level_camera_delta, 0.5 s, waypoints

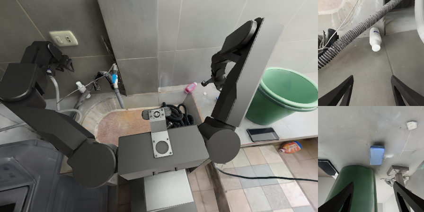R 403 605 587, 43 90 -2, -8 6 99, 64. L -556 498 630, 0 97 24, -100 -1 2, 61. Base. Camera 781, 0 81 59, 100 0 0

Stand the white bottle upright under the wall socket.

R500501499499500501501 L503487496500500500501 B500500500
